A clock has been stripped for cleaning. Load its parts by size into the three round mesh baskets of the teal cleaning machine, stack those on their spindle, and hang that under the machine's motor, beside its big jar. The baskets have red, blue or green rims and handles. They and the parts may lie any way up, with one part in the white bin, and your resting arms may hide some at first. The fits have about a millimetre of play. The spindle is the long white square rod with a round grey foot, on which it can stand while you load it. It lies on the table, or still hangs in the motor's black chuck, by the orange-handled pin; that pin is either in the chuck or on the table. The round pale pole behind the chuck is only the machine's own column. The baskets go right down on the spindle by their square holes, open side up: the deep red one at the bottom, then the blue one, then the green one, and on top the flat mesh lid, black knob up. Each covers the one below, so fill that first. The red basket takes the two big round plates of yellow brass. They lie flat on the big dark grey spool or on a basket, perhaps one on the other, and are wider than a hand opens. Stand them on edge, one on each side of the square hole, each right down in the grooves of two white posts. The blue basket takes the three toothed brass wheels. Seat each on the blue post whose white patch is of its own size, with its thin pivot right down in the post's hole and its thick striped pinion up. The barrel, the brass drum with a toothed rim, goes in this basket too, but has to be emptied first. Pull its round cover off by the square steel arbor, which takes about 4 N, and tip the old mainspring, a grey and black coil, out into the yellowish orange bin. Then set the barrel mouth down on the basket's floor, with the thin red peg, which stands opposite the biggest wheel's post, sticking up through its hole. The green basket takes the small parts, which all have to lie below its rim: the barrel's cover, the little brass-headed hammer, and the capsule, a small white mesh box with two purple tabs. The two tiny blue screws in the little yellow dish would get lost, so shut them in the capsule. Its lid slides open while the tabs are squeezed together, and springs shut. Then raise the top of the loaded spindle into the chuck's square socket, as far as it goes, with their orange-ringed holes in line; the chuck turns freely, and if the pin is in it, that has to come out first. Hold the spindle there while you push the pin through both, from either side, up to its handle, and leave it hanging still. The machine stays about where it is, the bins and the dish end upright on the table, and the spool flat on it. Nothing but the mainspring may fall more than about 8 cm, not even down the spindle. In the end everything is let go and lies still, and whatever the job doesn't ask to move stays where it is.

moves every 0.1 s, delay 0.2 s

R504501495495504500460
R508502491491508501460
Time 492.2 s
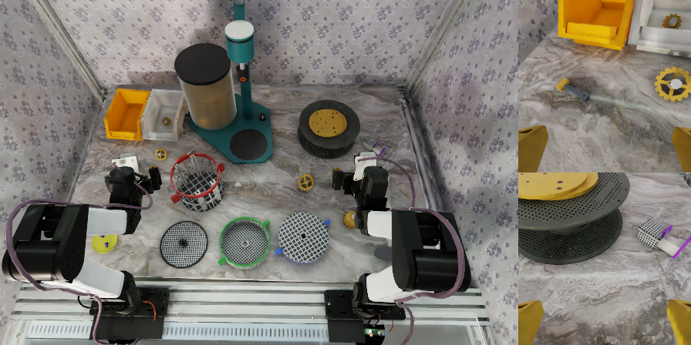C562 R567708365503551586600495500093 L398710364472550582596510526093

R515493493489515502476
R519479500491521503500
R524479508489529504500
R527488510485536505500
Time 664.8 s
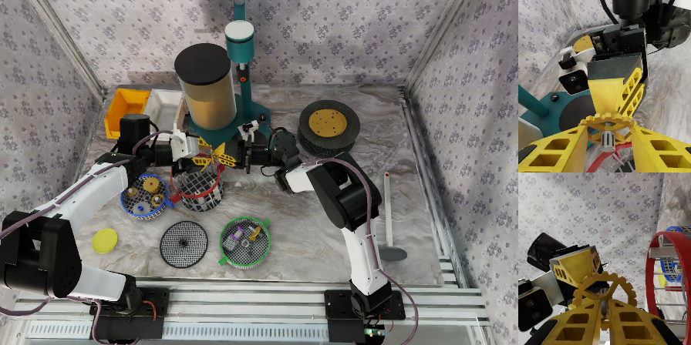C562 R464677360401490499490599496004 L462677358586541530521525405031

hold
hold
hold
hold
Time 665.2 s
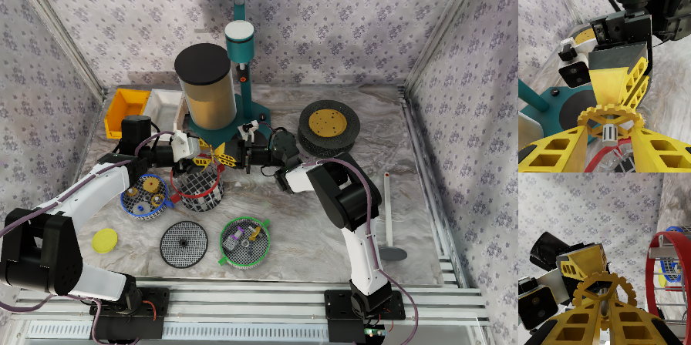C562 R464677360401490499490599496004 L461677359585542531521526406031

L500500499499500500469
L500500499499500500469
L500500499499500500488
L500500500500500500491
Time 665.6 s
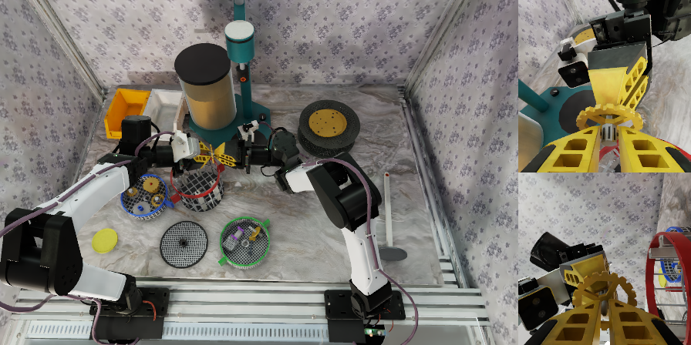C562 R464677360401490500490599496004 L461677359586542531521526406011

L500500500500500500491
L500500500500500500491
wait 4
R500500500500500500514
R500500500500500500514
R500500500500500500511
hold
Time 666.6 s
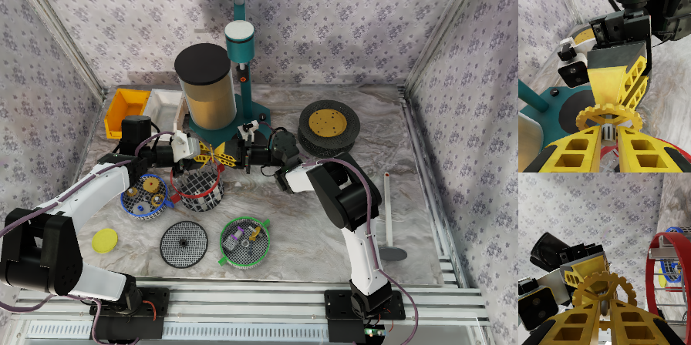C562 R464677360401490500490599496017 L461677359586542531521526406010

hold
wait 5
R511499499501500499527 L489502495493496505491
R522498498501501499527 L479503489487492510491
R533509506501504495514 L468504482479486515491
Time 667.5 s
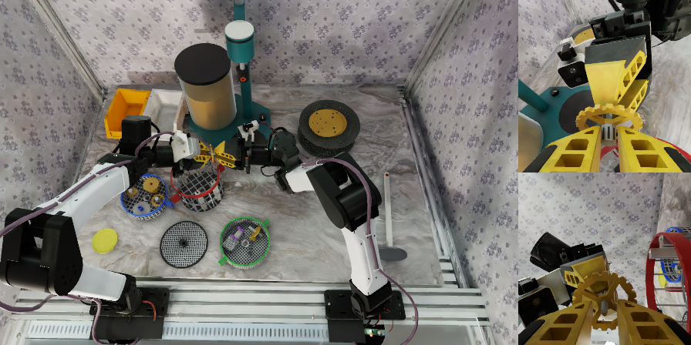C562 R464677360401490500490599496030 L461678359585543531522525406010

R542518515502507492500 L460497478476482519491
R546509538510514490500 L451487474475478523491
R546498555518520488500 L446485469473475526491
R546501565523521483500 L441490468469473528491
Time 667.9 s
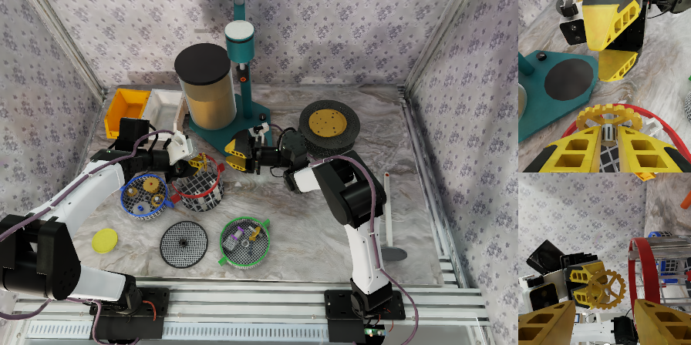C562 R475685366400497507497600495043 L453681354572563530533508406010

R546505571526521479500 L437496467466471530491
R552508569527519474500 L435502469466469530491
R559512564525517471500 L434509470465468531491
R567517555523515466500 L433523467463467531491
